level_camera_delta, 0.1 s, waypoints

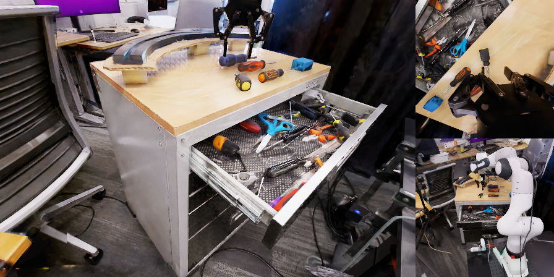R 81 124 537, -1 100 -3, -100 -1 2, 54. Camera 201, 4 59 81, 100 -6 0

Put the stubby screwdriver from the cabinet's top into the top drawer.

R521515481504474499499
